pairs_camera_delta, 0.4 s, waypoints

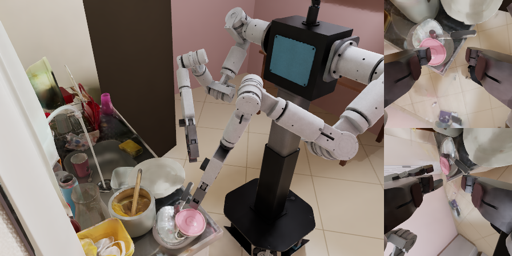R 8 122 1174, 13 95 -29, -3 30 95, 86. L 31 249 1069, -28 71 65, 45 -51 74, 102. Base. Camera 945, 0 -83 -56

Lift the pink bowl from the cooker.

R: position x=+0 y=+0 z=+0 rotation rx=+0.1 ry=+0.0 rz=-0.1 grip=-1 | base forward=+18 left=+9 turn_left=+0.0
